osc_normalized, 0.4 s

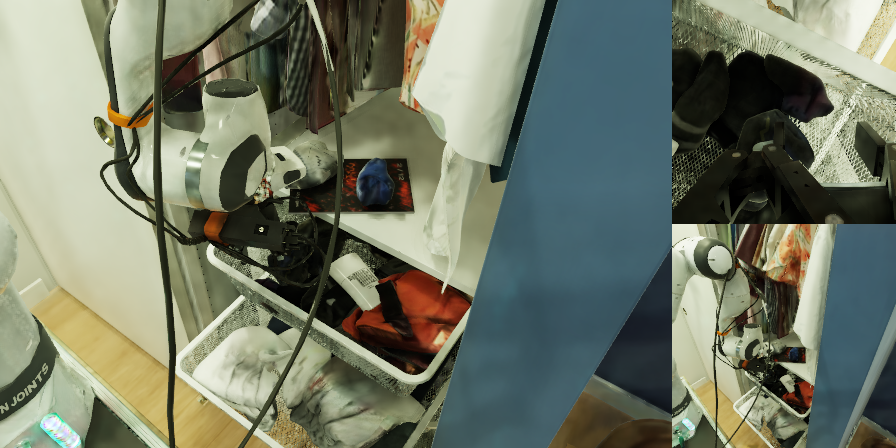R 405 38 -81, 3 0 -100, -46 89 -2, 55. Camera -28 -469 653, 56 44 -70, 62 -78 0

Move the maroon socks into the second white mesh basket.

[0.003, 0.002, -0.239, 0.000, 0.000, 0.000, -0.25]
